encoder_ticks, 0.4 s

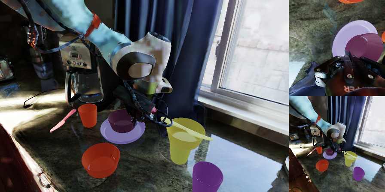R joints -5 21 -2 -109 18 125 -28, 603 -20 63, -5 24 -97, -17 95 25, 2. Camera 193 -407 481, 68 57 -47, 64 -76 1
1996,2287,2024,806,2252,3470,1729,2

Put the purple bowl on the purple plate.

1993,2297,2029,791,2260,3500,1720,0
